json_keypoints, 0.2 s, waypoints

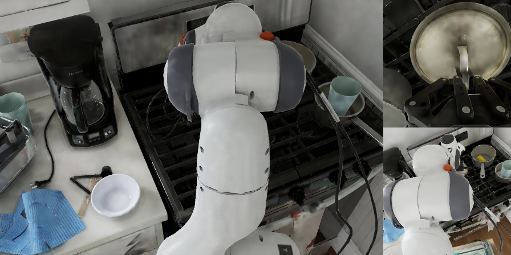R 658 -186 116, 28 -9 -96, 32 95 1, 13. Camera -243 115 969, 64 -14 -76, -22 -98 -1
{"arm": {"points": [624.3, -175.3, 231.1, 652.8, -201.3, 116.3, 663.4, -170.1, 116.6]}}

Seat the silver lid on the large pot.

{"arm": {"points": [624.8, -175.8, 238.1, 655.2, -196.9, 123.5, 661.6, -177.8, 123.4]}}
